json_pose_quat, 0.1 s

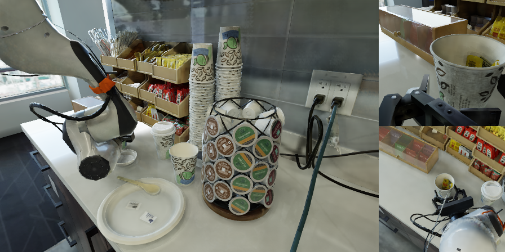R 664 44 71, 84 50 -21, 50 -86 -2, 88. Camera 52 -484 447, 85 31 -42, 33 -94 -2
{"arm": {"position": [0.664, 0.044, 0.071], "rotation": [0.170, -0.752, -0.198, -0.606], "gripper": 0.088}}

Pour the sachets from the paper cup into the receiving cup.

{"arm": {"position": [0.675, 0.048, 0.061], "rotation": [0.165, -0.751, -0.204, -0.606]}}
